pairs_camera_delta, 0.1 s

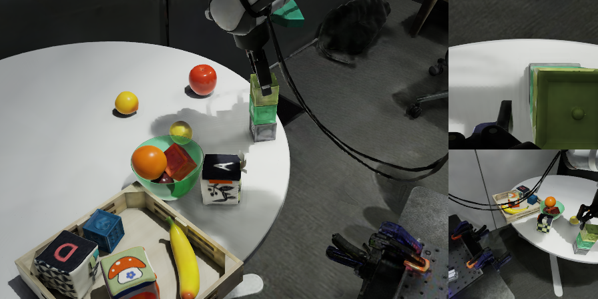R 86 -149 1190, 23 70 68, 17 66 -74, 84. Camera 830, 0 -75 -66

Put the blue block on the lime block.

position x=+1 y=-4 z=-8 rotation rx=+0.1 ry=+0.2 rz=-0.4 grip=+1
